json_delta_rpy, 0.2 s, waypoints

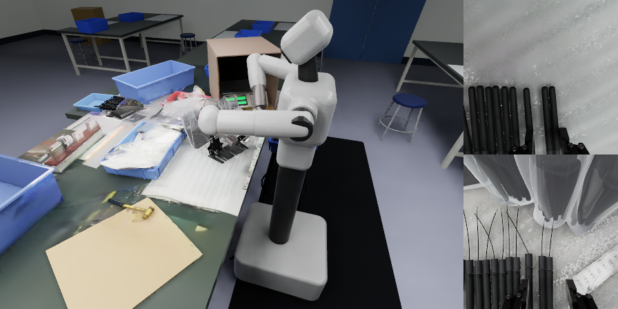R 298 -190 23, 44 -30 -85, -56 -83 1, 43. L 390 -21 23, -4 2 -100, 44 90 0, 29. Camera 17 951 818, 22 -76 -61, -96 -28 0

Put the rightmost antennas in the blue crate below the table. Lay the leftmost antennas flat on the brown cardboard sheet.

{"right": {"position": {"x": 3.3, "y": 3.1, "z": -2.0}, "rotation": {"roll": 0.4, "pitch": -0.3, "yaw": 0.0}, "grip": 0.59}, "left": {"rotation": {"roll": 0.2, "pitch": 0.0, "yaw": 0.2}, "grip": 0.43}}
